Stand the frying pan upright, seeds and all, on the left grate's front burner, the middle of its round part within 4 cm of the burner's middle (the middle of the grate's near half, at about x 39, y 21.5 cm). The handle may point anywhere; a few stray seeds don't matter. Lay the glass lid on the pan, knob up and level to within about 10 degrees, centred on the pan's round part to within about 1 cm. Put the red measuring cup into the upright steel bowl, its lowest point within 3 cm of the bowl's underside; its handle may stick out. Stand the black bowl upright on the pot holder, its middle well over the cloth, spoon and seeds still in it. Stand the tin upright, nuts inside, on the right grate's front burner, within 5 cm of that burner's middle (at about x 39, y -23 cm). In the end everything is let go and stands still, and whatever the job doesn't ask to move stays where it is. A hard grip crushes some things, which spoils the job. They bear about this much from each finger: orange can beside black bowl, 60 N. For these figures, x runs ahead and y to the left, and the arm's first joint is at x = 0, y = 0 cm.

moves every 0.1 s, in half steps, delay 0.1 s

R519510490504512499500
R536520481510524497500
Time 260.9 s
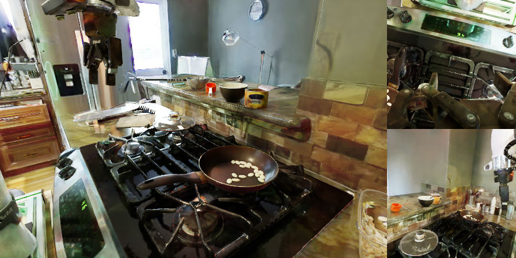C521 R441524381492598482425506566088e357455314

R566536464517544495500
R589550451524558493500
R602560440527568495500
R606564440530574494500
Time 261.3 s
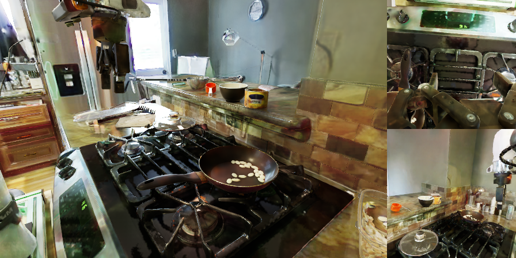C521 R450528376492599491439502579088e357454315

R605564442530576494500
R604562445530576494500
R604562445530576494500
R606562446529578495500
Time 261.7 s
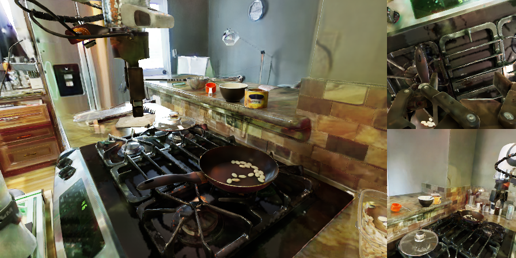C521 R467537366496600508472491595088e358453319

R608562445529578495500
R609562443529578495500
R610562441529576495500
R610564439529576495500
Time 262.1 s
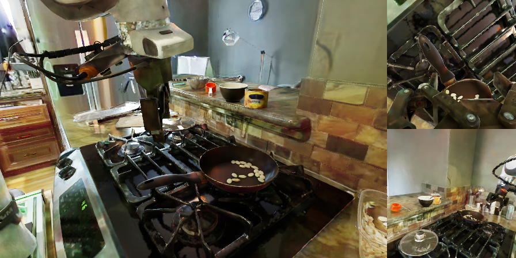C521 R483545358506597524508476597088e365450322

R605560442527572497500
R598558443525568496500
R582548455520556498500
R568538463515548499500
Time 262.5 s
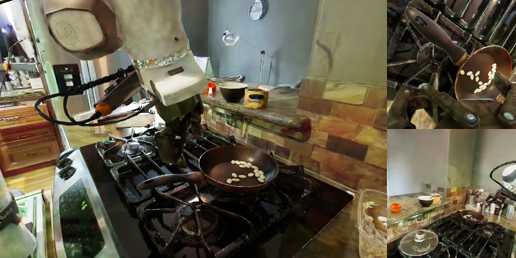C521 R498554349519593533539462584088e376447325

R554524474513536500500
R546514482511528500500
R535506491507518498500
R525502496504512499500
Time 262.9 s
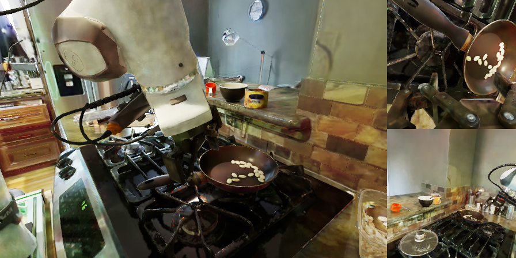C521 R505559344525591534552457574088e383447326

R516498502503508499500
R514496503502506501500
R511496504
R509496503
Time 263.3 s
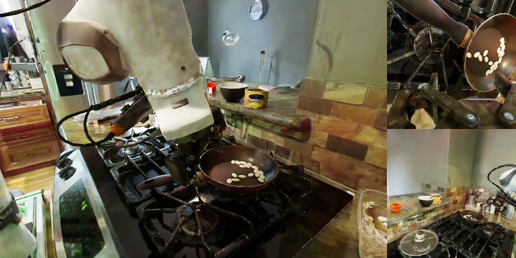C521 R506559344526590534554457572088e384446326

R508498503
R506498500
hold
hold
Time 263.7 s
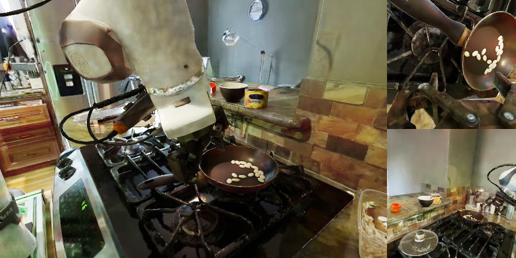C521 R507559344527590534555457571088e385446327

hold
hold
hold
R502514511503500499460
R505528521503500499460
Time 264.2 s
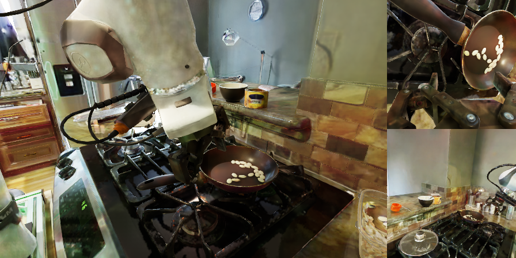C521 R507559344527590534556456571087e386446327

R511552534500498500460
R513574541498496499460
R515582537496494499468
R516580527496494499477
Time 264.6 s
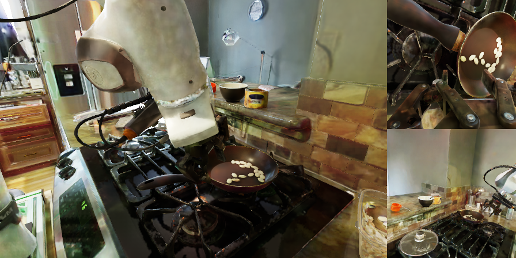C521 R509564350527589536557455569054e391446329

R514564514494494498486
R515546505496494499495
R513524500497494497500
R510510497497494497500
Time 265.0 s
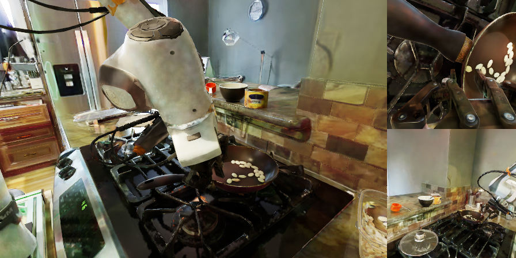C521 R511574354526590535557456569035e400447333

R506502496497494497500
R502500494499494497500
R499500496499494497500
R499500496499494497500
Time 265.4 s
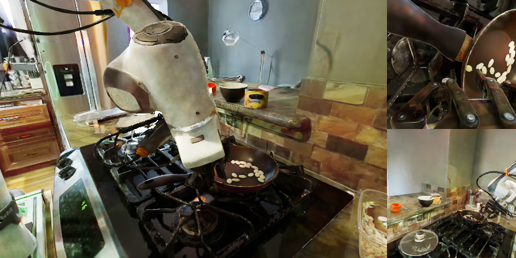C521 R512575354526590535557457570035e402447334

R499500497499496497464
R499500497501498498464
R498500499501498498466
R498502499500500500476
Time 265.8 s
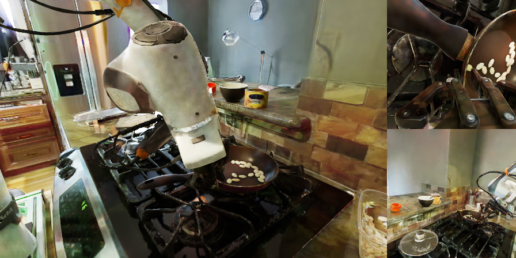C521 R512575353527590535555456571019e402447334

R498502499500500500485
R498500499500500500494
hold
hold
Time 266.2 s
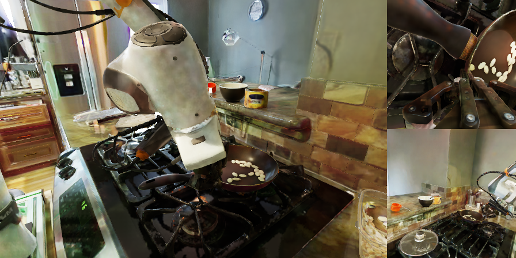C521 R512575353527590535555456571004e401447334

R497478501
R497456501
R481430512
R467406522
R430410549
R397424570506500500496
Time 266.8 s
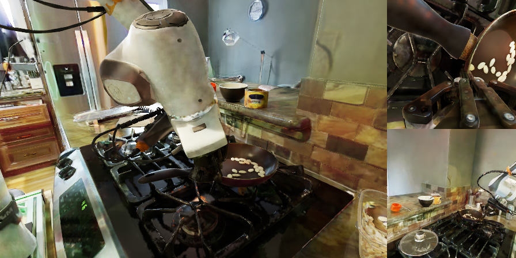C521 R511570354526591533554458573004e397447332

R368444585506500500496
R352460590
R348468589504500499496
R352470584
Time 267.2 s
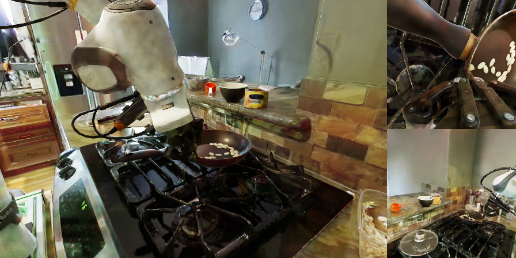C521 R495566368523591535553458574004e382447328

R358472579500502494496
R363472577501504492496
R365472577501504492496
R366472580501504492496
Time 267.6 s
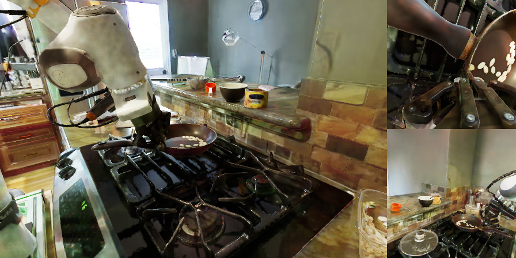C521 R474565382521591536551459575004e365450324

R367472583503504492496
R365474584503504492496e201710668
R361478582500504494496e174812697
R356484585499502491496e185898678
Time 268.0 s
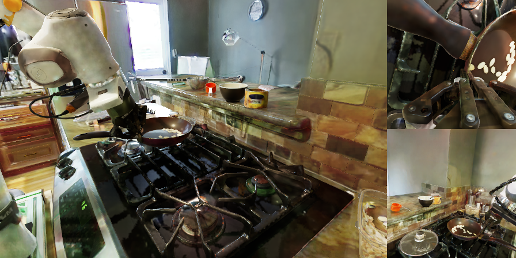C521 R456564395520590538552457574004e344459329

R352488588496502488496e225926613
R354490591493502483496e287888521
R380494581493504476496e350828451
R412484569497508467496
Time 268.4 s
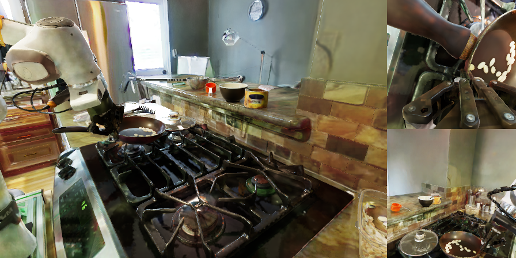C521 R432568409510592538551463577004e316487341

R456488546504510470496
R472516526506510483496e478598435
R494532504505510493496e494538475
R510536495503512497496
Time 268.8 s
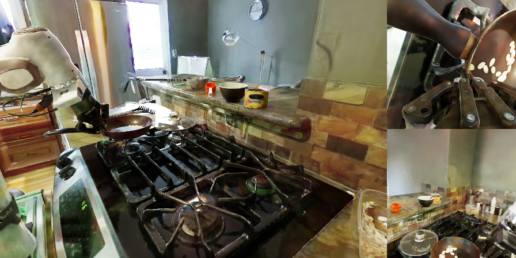C521 R421570417521591537545458579004e306512330

R518526498501512498496
R515516501501512498496e507462505
R514506503503510499496e507464505
R509504503502508501496
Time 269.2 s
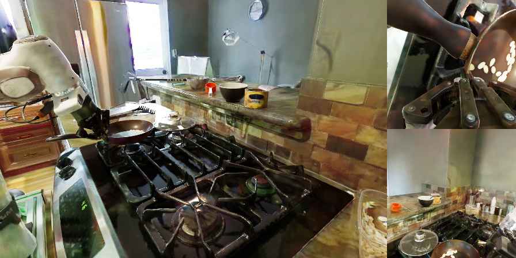C521 R422574417522591536546458578004e306512329

R505502504502508501496
R503500503500506500496
R503500503500506500496
hold
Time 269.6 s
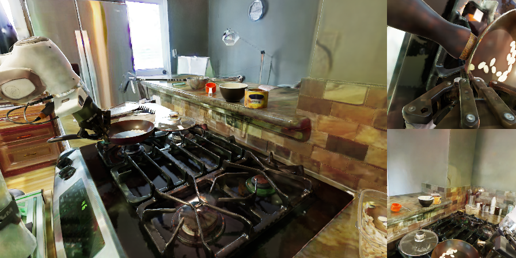C521 R423574417523590536547457577004e307509329

hold
hold
hold
hold
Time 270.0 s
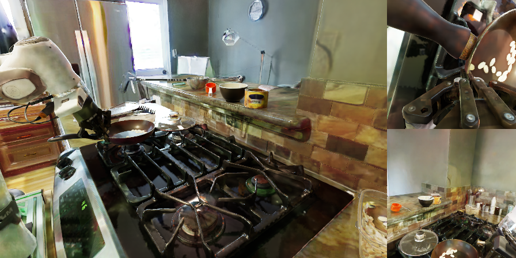C521 R423574417523590536549457576004e307509329

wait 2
R503500497
R503500497
R503500497
R504502499
R506504502
R506504502
R506504502e502486511
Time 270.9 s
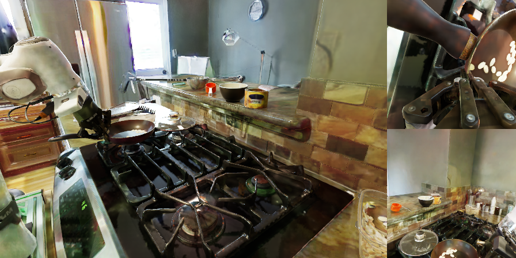C521 R423574418524590536549457576004e307508329

R504504501e503486510
R502504501
R502504501499500502526
R500504500499500502526
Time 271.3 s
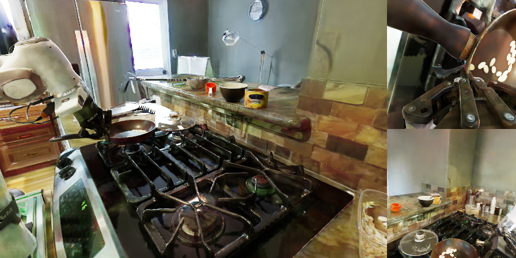C521 R423574418524590536549457576004e307508330

R500504500499500502525
R498506499499498502516
R498506499499498502508
R498504499
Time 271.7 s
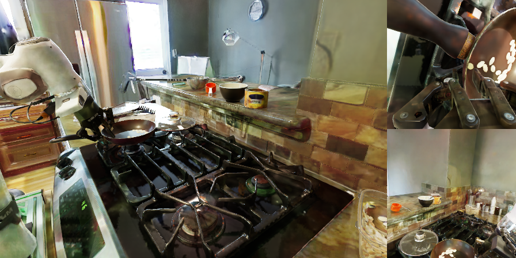C521 R424574418524590536549457576030e307507331

hold
hold
hold
hold
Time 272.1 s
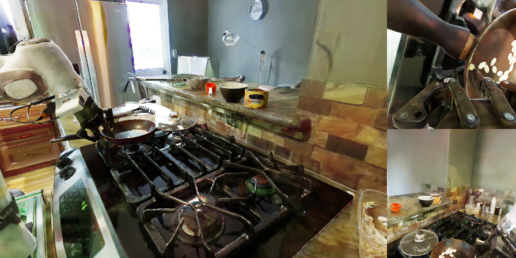C521 R423575418524590535549457576030e307507331

hold
hold
hold
hold
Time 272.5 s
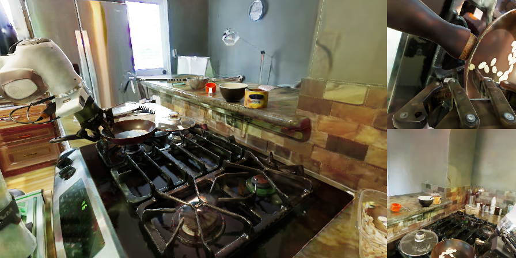C521 R423575418524590535549457576030e307507331

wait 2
R499474497
R497448497
R513420511494482500500
R522402527485464501500e520436581
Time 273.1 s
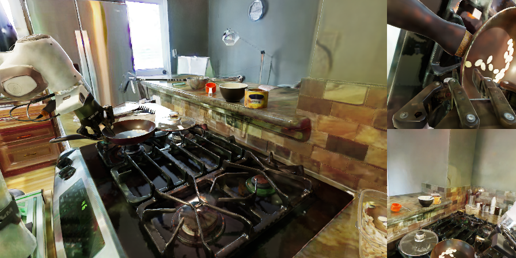C521 R424571418524590536547457577030e308505332

R556418564478448503540e556382662
R590438595471438505540
R613462620468432508540
R626474636466430511540
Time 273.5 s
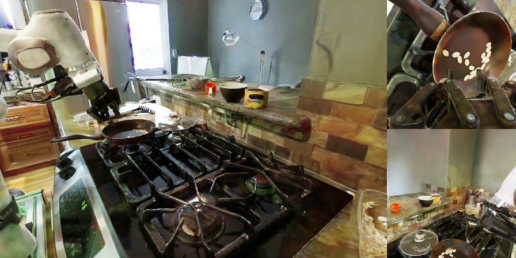C521 R432559425520593531525464590045e314495348

R625480646468426514539
R616482653468424514530
R603480653468424514522
R595476652470426513514e716438597
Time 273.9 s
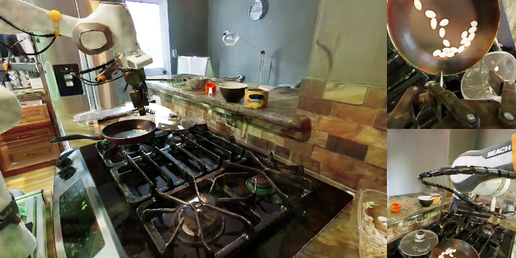C521 R454556443510598520492481598079e340476378

R584476640471430511505e693470583
R576476628474436508500
R557478603478448507500
R543484583479458505500
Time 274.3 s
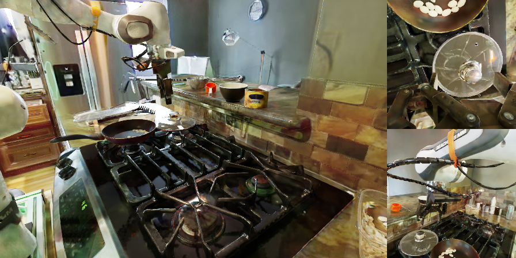C521 R470553462503599510461492592088e367470391

R523492561480468503500
R511498548482474502500
R498504529483484500500
R490510518485490499500
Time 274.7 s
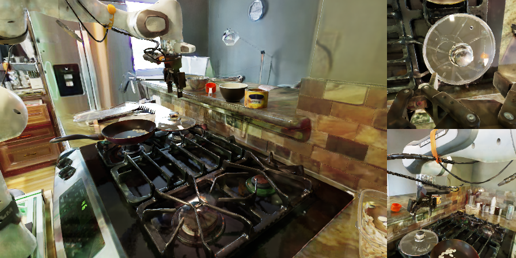C521 R477550471500600506447495585088e380473396

R487512508485494499500
R483514505487496500500
R484514503487496500500
R484514503489496500500
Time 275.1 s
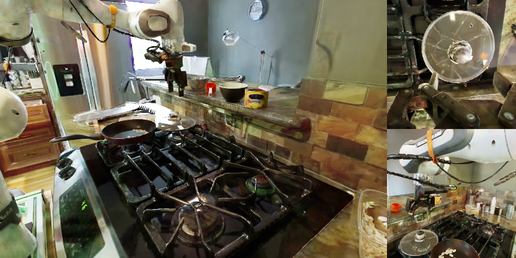C521 R478549472500600505445496583088e382474397

R486512504490498499500
R493508502494500498500
R497504501
hold
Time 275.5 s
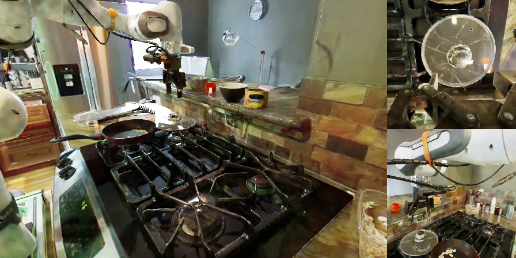C521 R476551472500600500443500582088e381476399

R498496499
R498494499
R498494499
R498494499
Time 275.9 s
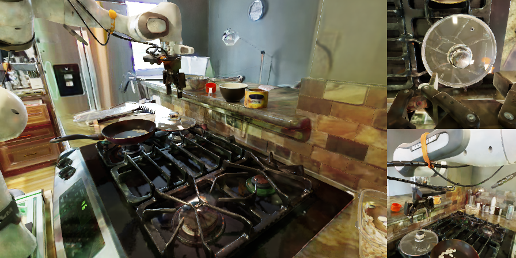C521 R476552472500600500443501582088e381476399

R498494499
R496496499
R496496499
R494498500
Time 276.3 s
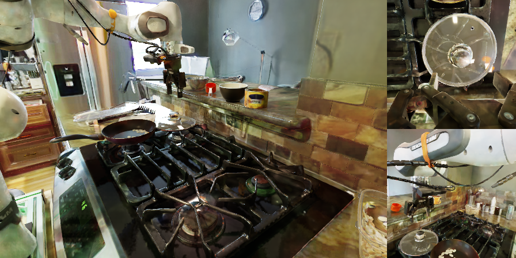C521 R477551472501600500444500583088e381476399

R494498500
R496500499
R496500499
R496502499
R496502499
R496502499
R498504499
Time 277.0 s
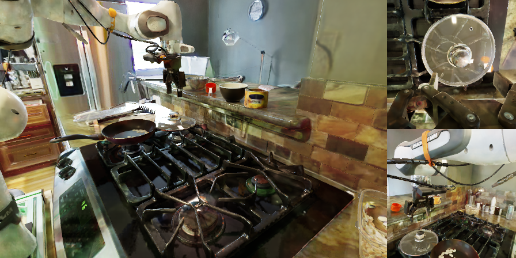C521 R476551473500600500444500583088e381476399

R499504497
R499502497
hold
hold
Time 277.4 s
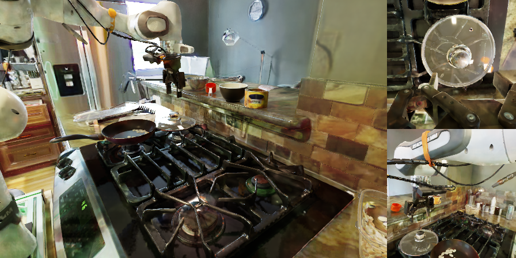C521 R476551472500600500444500583088e381476399

hold
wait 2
R501518498498500499481
R499538497498498499481
R498570495498498499484
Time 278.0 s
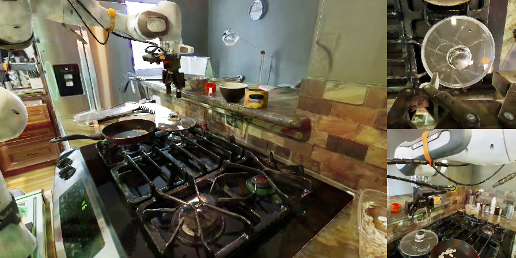C521 R475551472499600500444500583081e381476399

R499596497501498498493
R503602503
R506600506
R512580508502496494500
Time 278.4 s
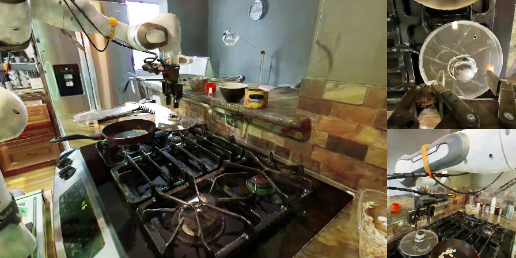C521 R473562470498600499445500584069e380477400

R513562511504494495500
R515540512503494497500
R514526514505494498500
R516518514505494498500
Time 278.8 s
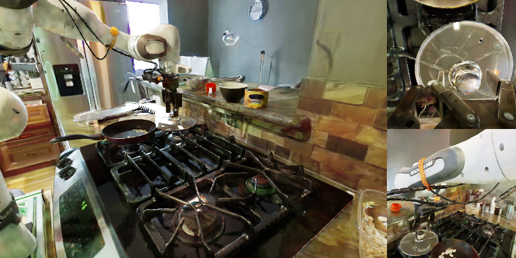C521 R473570470499600498446501584069e379479401

R516516514505494498500
R516516514505494498500
R516516514505494498500
R516514510
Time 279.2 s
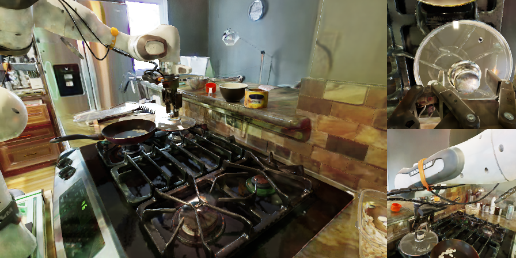C521 R473570470499600499445500583069e379480402

R513512507
R509506503501500498460
R503502503500500500460
R501496504500500500460
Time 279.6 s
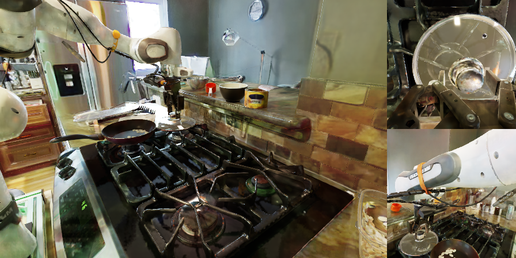C521 R475572471500600500444500583063e379481403

R498494506500500500460
R499496504500500500460
R500496500500500500460
R500496500500500500460
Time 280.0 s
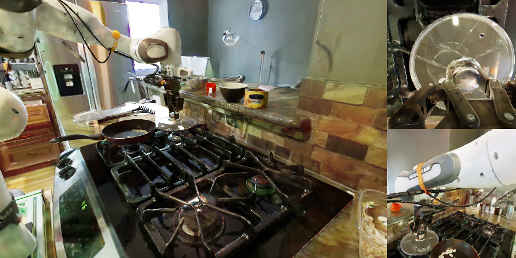C521 R475572471500600500443500582044e379481403

R499496502500500500460
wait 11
R499478497
R499458497
R489422490497498501490
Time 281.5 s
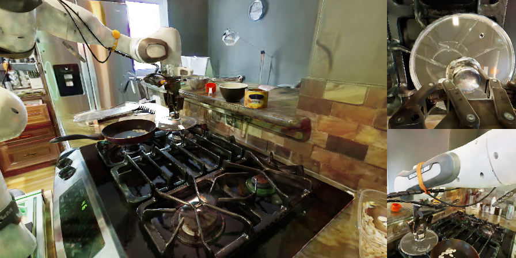C521 R475571472500600501443500582044e379481403

R478394479497496501490
R447390458499492504490
R419398440501490504490
R389434417500488506490
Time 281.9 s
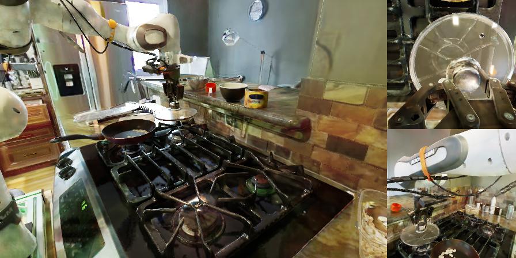C521 R475558470503600499441502581044e376477399

R367470396502486507490
R357500382499484508490
R359516376500484506490
R378524383501484504490
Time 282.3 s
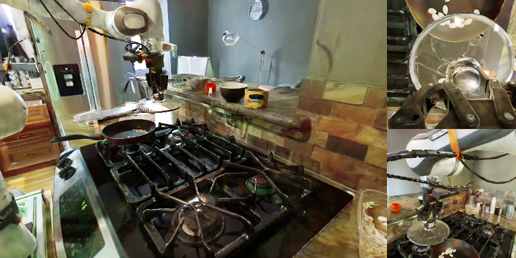C521 R458549459501600499437501577044e364468387

R394526391501486503490
R420528408502488501490
R441528422501490498490
R466534441499492496490
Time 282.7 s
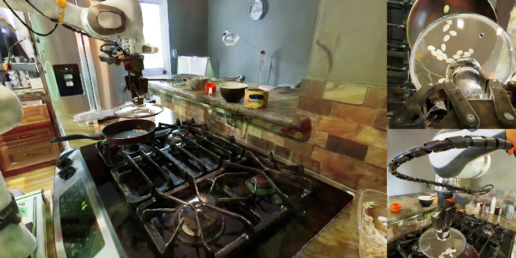C521 R442550447498600500432499573044e351464373

R482540455500494494490
R494534468500496494490
R499526474
R500518481
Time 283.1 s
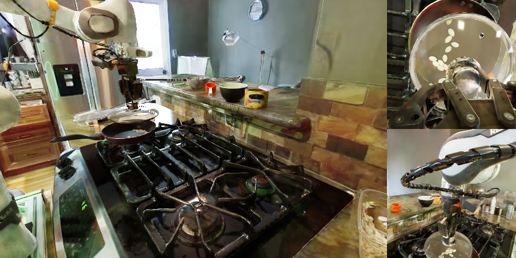C521 R439553443499600499431500572044e348464370

R499516485
R497514484
R497514484
R497512484
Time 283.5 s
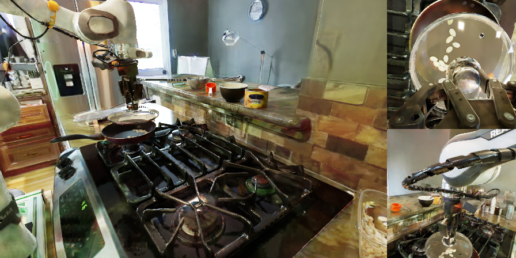C521 R439554442499600499430500572044e347464370

R498508489
R498504493
hold
hold
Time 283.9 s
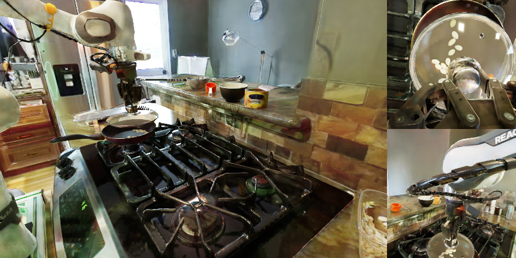C521 R439555440500600500430501571044e345465369

hold
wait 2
R492514493
R483528483
R478538478
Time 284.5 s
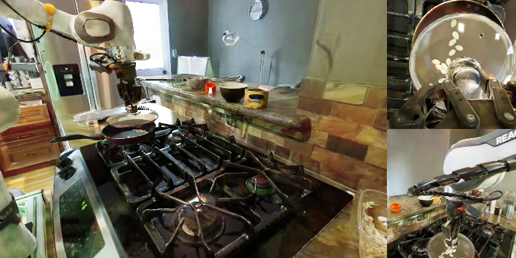C521 R438556440501600500430500571044e344466369

R475540474
R483528481
R491516488
R498506495
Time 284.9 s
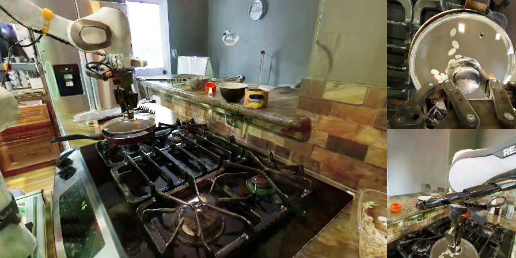C521 R435561437499600500430500571044e342466367

hold
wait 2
R498508499
R498512499
R498518499
